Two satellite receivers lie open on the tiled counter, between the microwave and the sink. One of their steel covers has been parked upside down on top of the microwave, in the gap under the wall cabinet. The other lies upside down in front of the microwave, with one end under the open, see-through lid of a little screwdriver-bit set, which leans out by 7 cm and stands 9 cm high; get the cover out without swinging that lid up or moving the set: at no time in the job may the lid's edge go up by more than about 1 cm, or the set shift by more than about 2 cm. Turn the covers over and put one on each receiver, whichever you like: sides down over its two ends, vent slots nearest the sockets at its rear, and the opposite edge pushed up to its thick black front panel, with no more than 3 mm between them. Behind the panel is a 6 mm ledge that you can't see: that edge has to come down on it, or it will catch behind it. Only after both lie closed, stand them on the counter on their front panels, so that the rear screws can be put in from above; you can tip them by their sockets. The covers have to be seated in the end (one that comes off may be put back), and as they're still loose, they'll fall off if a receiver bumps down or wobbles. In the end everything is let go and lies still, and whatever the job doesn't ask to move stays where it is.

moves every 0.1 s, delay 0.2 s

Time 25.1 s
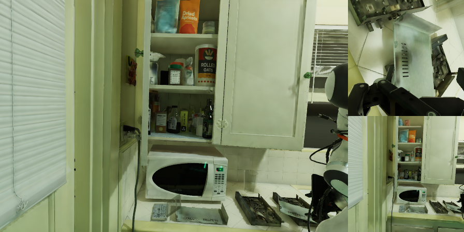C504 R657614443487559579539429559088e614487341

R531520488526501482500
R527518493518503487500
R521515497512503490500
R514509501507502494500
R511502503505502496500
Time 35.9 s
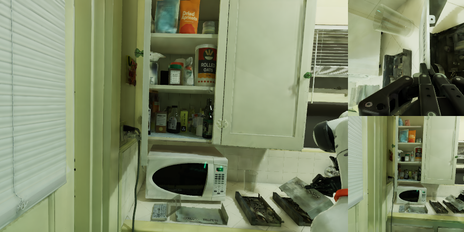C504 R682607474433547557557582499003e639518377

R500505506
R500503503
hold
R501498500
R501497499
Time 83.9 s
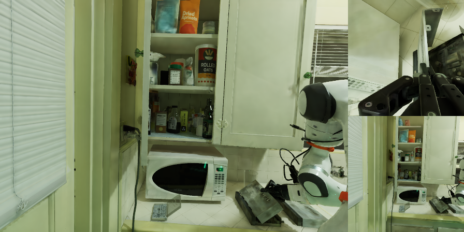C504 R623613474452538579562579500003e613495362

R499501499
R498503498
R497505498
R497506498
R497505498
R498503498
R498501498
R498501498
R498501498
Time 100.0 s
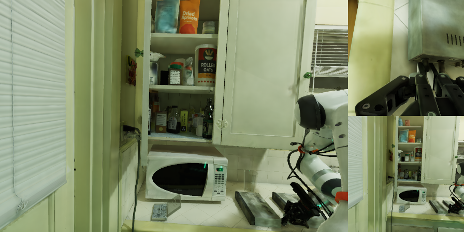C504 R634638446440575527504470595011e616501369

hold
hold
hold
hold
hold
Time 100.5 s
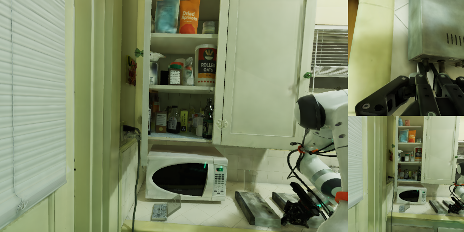C504 R633638446440576526504470595011e616500369

R500496499500500498490
R500493500500500496490
R499487500500500491490
R497481500500501488490
R495477499500501485490
R494475499500501484490
R493475499500501484490
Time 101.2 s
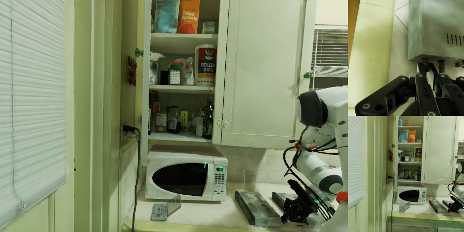C504 R634635446446580525501471596011e614498365

R492476499501501484490
R492478499501501485490
R492480499501501486490
R492481499501501487490
R492482499501501487490
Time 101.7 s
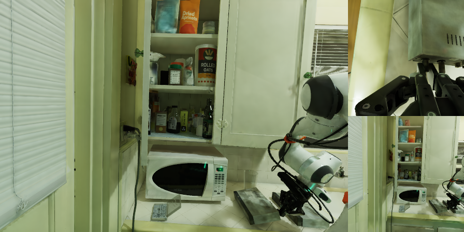C504 R632627446463590523495473596011e609491354

R492482499501501488490
R491483499502501488490
R491483499502501488490
R491483500502501487490
R490483500502501487490
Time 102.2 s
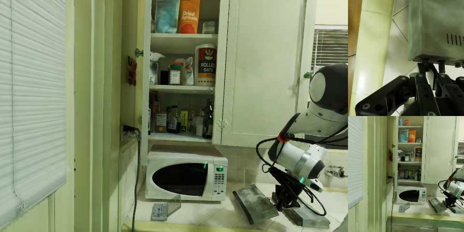C504 R628621446480595522490475596011e608487345

R489483501502501487490
R488484501502501487490
R488484501502501487490
R488484502501500487490
R488484502501500487490
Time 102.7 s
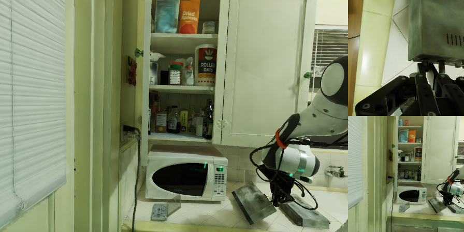C504 R625616446496597522486478597011e607486338

R488484503501500487490
R488484503501500488490
R487485503500500488490
R487485503500500488490
R487485503500500487490
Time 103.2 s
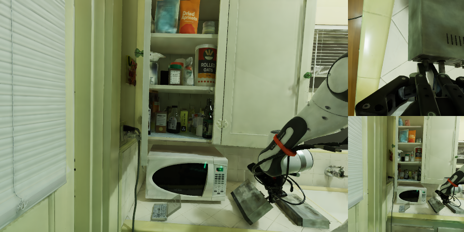C504 R620611446513597522482480596011e606485333

R487486504500500487490
R487486505499500486490
R487486506499501486490
R486487507499501486490
R485487508499500486490
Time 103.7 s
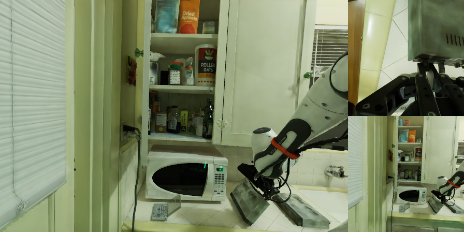C504 R613607445531593522479484596011e603484331

R484488509499500485490
R482489510499500485490
R479491511499500485490
R477493513499500485490
R475494514499500484490
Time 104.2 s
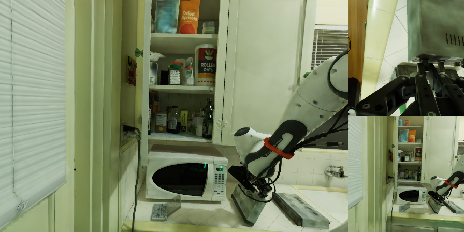C504 R609604444546586521477488597011e601485331

R474496514498500484490
R474498514498500484490
R474500514498500485490
R480502513498500489490
R481503513498500490490
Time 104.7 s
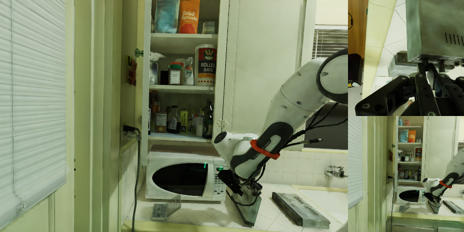C504 R602601444563575521475493597011e597486337

R483504512498500491490
R484504511498500492490
R484505510497500493490
R484506509497500493490
R485506508497500494490
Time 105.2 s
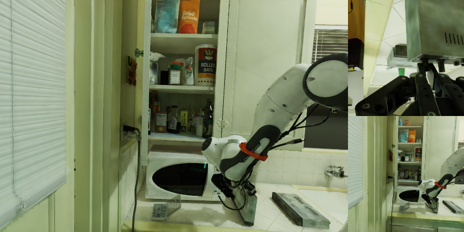C504 R597601445572566521475496597011e594487344

R486507508497500494490
R486507507497500495490
R488507507496500496490
R489507507496499496490
R490506506496499497490
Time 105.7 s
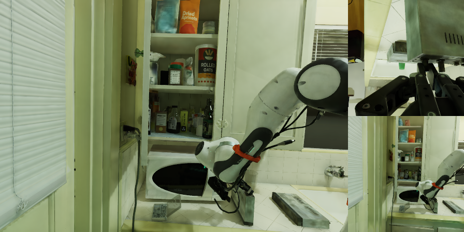C504 R595601446576561521475497597011e592489348

R491507505496499498490
R492507505496499499490
R492507505496499499490
R492506505496499499490
R493507504496499500490
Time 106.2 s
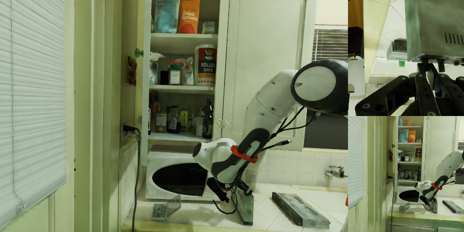C504 R594601446577560521475498597011e591490349

R494506503496499500490
R496505502497499501490
R498503500
R499503499
R500503498
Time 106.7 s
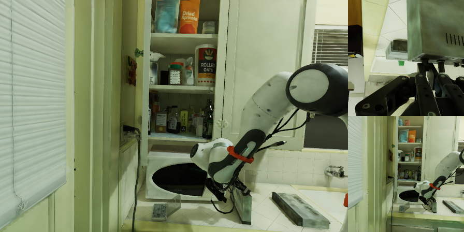C504 R592602448578559520475500597011e590491352

R500503497
R501503497
R502503497499501503490
R504503497500501504490
R504503497500501505490
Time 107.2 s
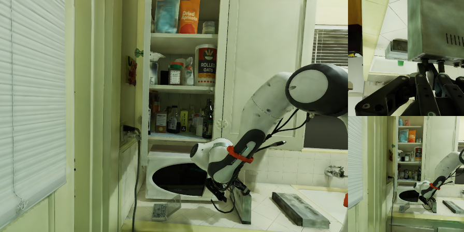C504 R592602448578559520474501597011e590491352

R503503497500500505490
R502502497501500504490
R501502496
R501502495
R501502495
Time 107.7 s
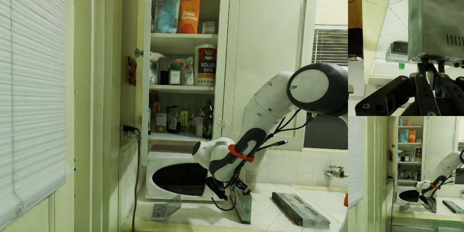C504 R593602449577562519475501597011e591490352

R501502495
R500502495
R500502495
R500502495
R501502496
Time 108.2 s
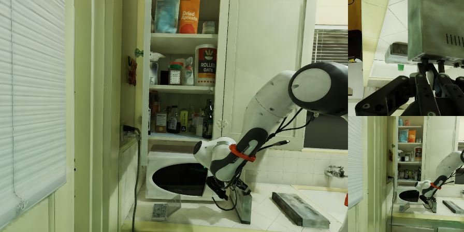C504 R593602449575563520475500597011e591490351

R501502496
R501502496
R501502496
R501502496
R501500497500501499514
R501499498500501499508
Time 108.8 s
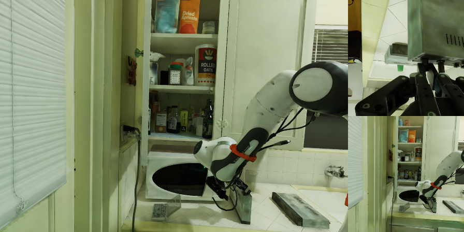C504 R593602448575563520474500597011e591490350

R501499499500501499508
R501496501
R501494503
R501494503
R501494503
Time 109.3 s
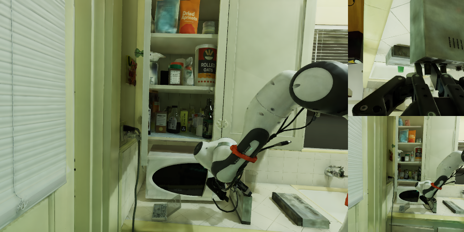C504 R593604447575563520474501597018e591490350

R501494503
R501494503
R501494503
R501495502
R500496502
R500498501
hold
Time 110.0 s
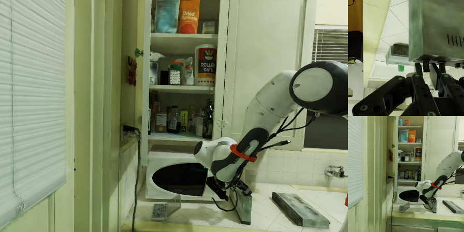C504 R593602448575563520475500597018e591490350

hold
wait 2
R501495500500499501500
R502489500
R510478498499496512500
R519469496499493522500
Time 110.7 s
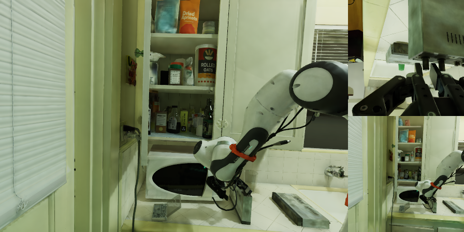C504 R593602448576562520475500597018e592489347

R531470493497490535500
R542472488496489542500
R553482484498491546500
R557492483500494548500
R564504485504498547500
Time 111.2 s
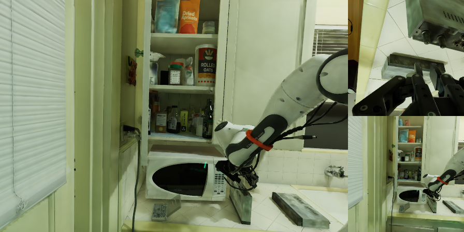C504 R603593448544588519472494596018e600485334

R568513490507502545500
R571520495510504540500
R571524499512506535500
R571527504512505529500
R574529508511504524500
